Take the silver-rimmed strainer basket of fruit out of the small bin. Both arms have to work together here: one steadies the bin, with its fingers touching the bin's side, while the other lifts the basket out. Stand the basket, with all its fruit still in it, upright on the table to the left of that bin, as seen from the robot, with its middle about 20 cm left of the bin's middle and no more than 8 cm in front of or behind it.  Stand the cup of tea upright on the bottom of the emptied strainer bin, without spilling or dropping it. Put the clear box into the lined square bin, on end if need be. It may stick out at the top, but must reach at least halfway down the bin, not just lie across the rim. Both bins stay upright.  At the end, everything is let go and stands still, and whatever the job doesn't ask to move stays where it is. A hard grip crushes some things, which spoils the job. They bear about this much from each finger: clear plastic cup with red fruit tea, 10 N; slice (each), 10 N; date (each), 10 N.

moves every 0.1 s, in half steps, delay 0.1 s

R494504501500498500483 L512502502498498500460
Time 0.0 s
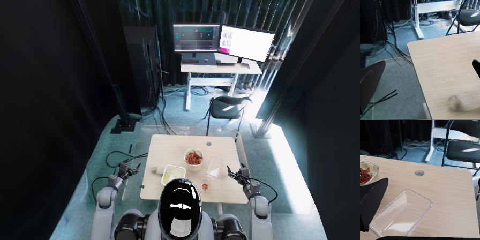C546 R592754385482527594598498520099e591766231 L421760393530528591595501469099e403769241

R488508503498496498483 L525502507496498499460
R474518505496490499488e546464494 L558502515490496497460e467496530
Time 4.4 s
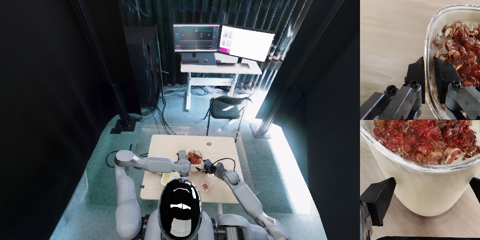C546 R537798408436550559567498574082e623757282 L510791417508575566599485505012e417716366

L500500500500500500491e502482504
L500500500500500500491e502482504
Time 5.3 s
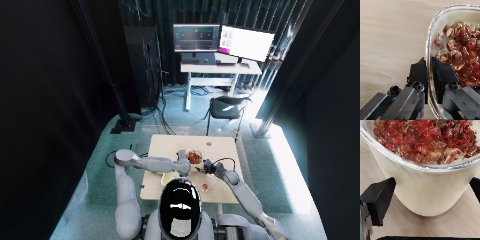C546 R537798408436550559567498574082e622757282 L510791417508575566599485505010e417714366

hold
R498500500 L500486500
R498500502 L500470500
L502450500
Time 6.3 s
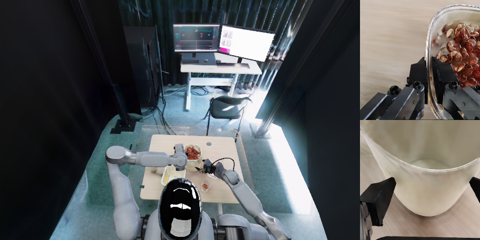C546 R536798408436550559567498574083e623756283 L502773418509575565599484505010e408700362

L382494525e401492434
L374496528
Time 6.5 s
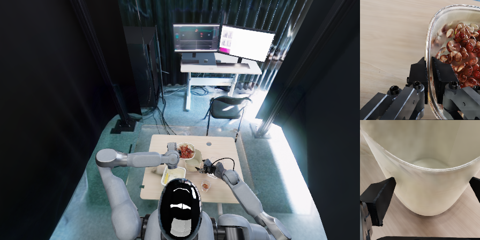C546 R536798408436550559567498574083e623756283 L490772420509575565599484505010e397699356

L374498528
R507490493498496496500e519472510 L388520524
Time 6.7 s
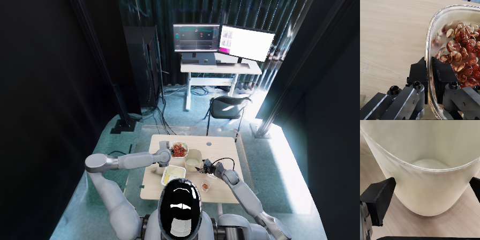C546 R536798408436550559567498574083e624755283 L477772423509575565599484504010e387699348

R514480486495492495500e530458510 L400540523e444536438
R531458470494486487500 L437586512e472556469
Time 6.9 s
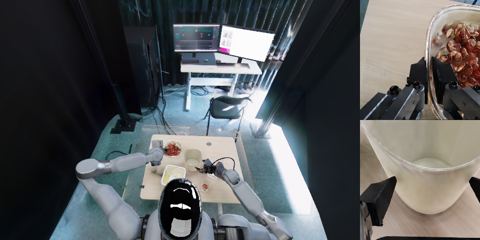C546 R537797408436552557566499575083e626752284 L467775426509575566599484504010e380701341

R536446453492480483500 L467614510
R535438441489474475500 L490626501
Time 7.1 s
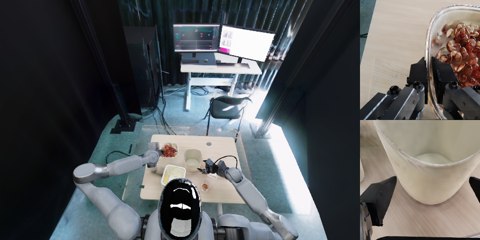C546 R540793403435557551561498579083e630746284 L461784427509575566599484504010e378707338

R530444430486468469500 L492624501
R517456407486464467500 L494594503e513556508
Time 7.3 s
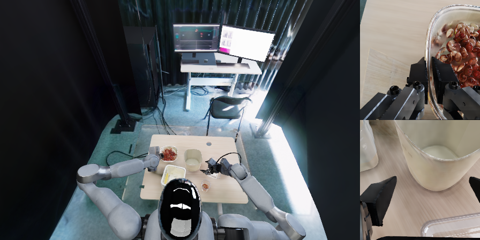C546 R544787396437566541552497585083e634737285 L461797427509575566599484504010e379712339

R510470390484462466500e526422511 L494570503e510550503
R498488385484466470500e517440506 L497538506
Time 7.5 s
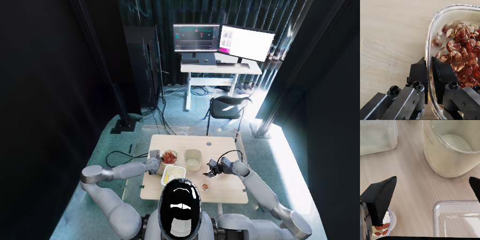C546 R546783386441575529540497592083e636730287 L460807426509575565599485504010e380717340

R493502394489472473500 L499522506
R490508419492478483500 L499514508
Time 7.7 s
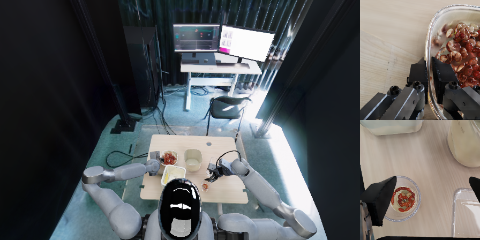C546 R546782375447583518529498596083e638724287 L460811426509575565599484505010e380719340

R493504446495486489500 L499514504
R497502476497494494500 L499508504
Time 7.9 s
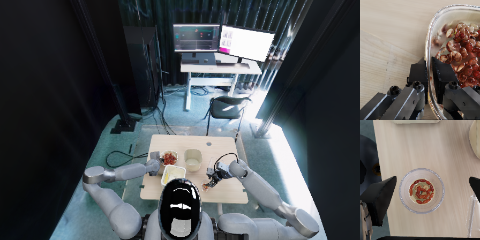C546 R545783368450586512522499598083e639720288 L460812427509575565599484505010e381720340

R501502490 L498504502
L498502502
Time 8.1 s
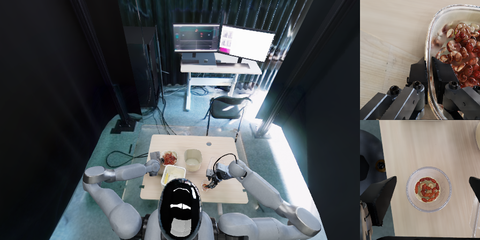C546 R545783366451587511520499598083e639718288 L460812427509575565599484505010e381720340

hold
hold
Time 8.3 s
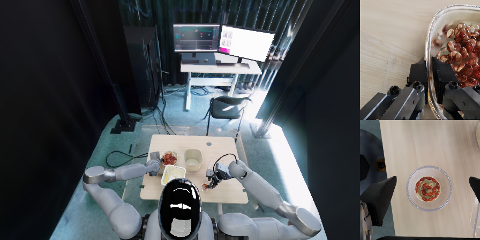C546 R545783366451587511520499598083e639717288 L460812427509575566599484505010e381720340

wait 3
R500518500 L498502500500500502514
R502536500 L498502500500500502513
R503556496 L500500500500498500511
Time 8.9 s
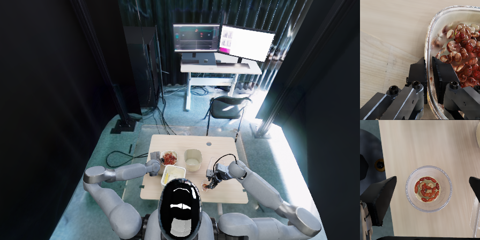C546 R545785366451587511520498598083e639718288 L460813427508575566599485505015e381720340

R502562498
R501554496
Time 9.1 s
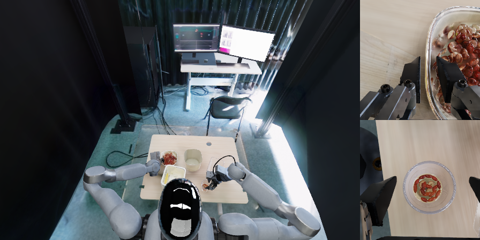C546 R545791366451587511520498598083e639719287 L460813427508575566599485505021e381720340

R500544498
R500524498
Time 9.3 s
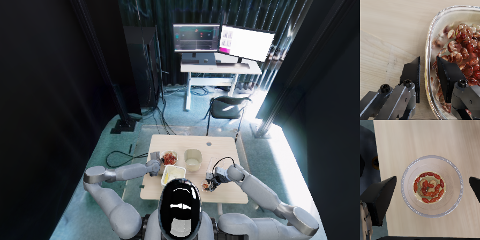C546 R546796366451587511520499598083e639720288 L460813427508575566599485505022e381720340

R500510498
hold
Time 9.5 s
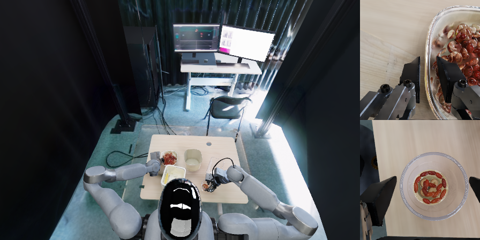C546 R545798365451587511520499598083e639720288 L460813427508575566599485505022e381720341

hold
R500502500498500500495 L500482496
R500502500498500500495 L501464492
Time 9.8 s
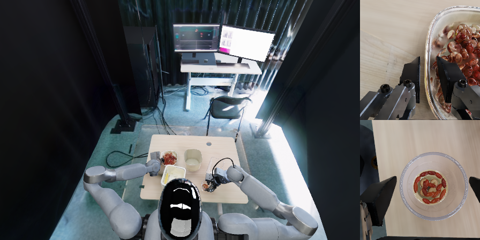C546 R545798365451587511520499598082e639721288 L460812427508575566599485506022e381720340

R500500502500502500495 L488432485502504502500
R500500500500502500495 L477412477504506503500
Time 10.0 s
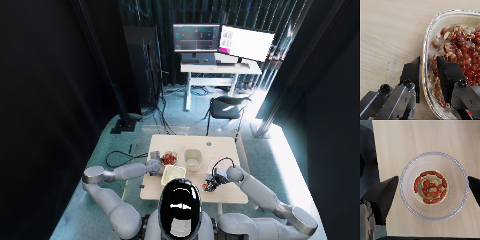C546 R545798366451587511520499598078e639721288 L460808425508575565599485505022e380718339

R500500498500500500495 L438412473509510509500
R500500500500500500495 L411424469514518512500e429478382
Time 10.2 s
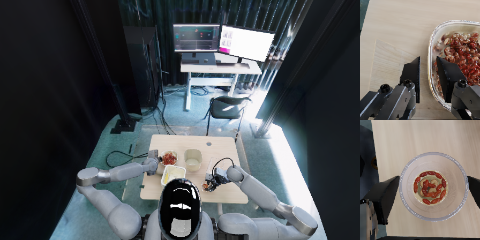C546 R545798366451587511521499598075e639721288 L456799423508574567599487502022e375715333

R500500500500500500495 L393438467514518514500e432486361
R500500500500500500495 L401440466514518514500
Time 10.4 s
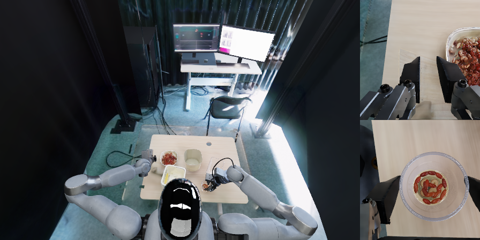C546 R545798365451587511520500598072e639721288 L445791421509571570600493495022e368712320

R500500500500500500495 L432454474511514511500
Re502488504 L456470483507508507500
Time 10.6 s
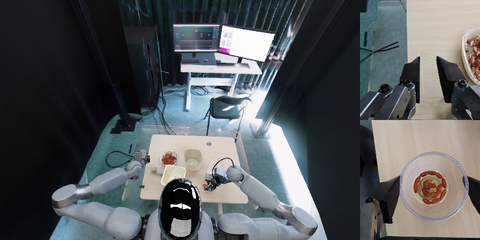C546 R545798365451587511520500598070e639721288 L435785418509567573599498489022e363710308

Re502488504 L485488490
L492496497
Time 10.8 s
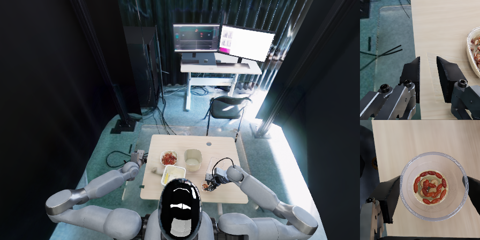C546 R545798365451587511520500598069e639720288 L432783416510566574599501486022e362709302

hold
hold
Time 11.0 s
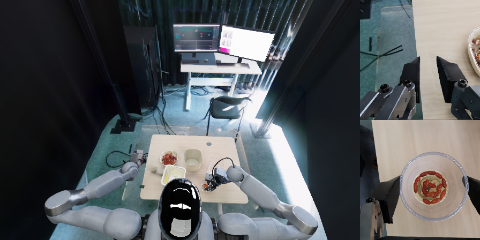C546 R545798365451587511520500598069e639720288 L432783416510566574599501486022e361709302

hold
R500480500
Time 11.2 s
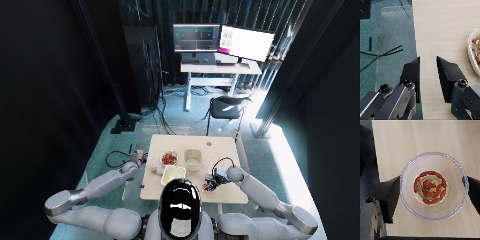C546 R545798365451587511520500598069e639719288 L432783416510566574599501486022e361709302

R500460500
R493426521
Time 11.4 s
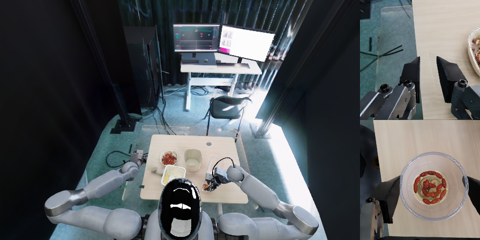C546 R546796365451587510521500598069e639719288 L431783416510566574599501486022e361709302

R485400538
R475382562
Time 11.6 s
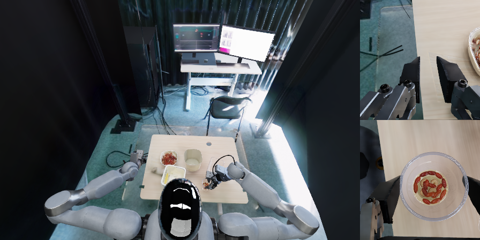C546 R545788367451587509521501598069e639717290 L431783416510566574599501486022e361709301

R476382569
R471388594e475356604
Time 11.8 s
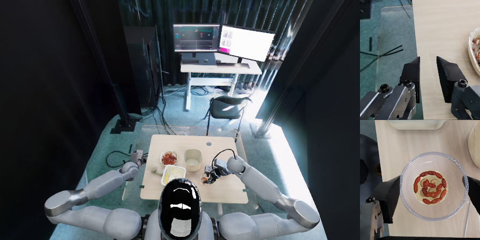C546 R541778371450586510520500598069e639711296 L431783416510566574599501486022e361709301

R467384623e457356620
R464412652503504494500e438380633
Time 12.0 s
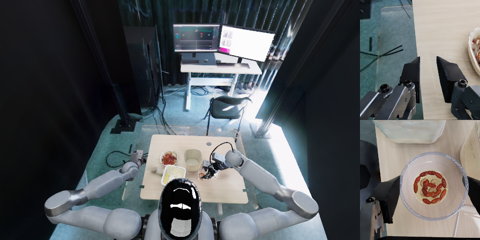C546 R537769378449586508519502598069e636701306 L431783416510566574599501486022e361709301

R465454659505504493500e431428624
R462496636
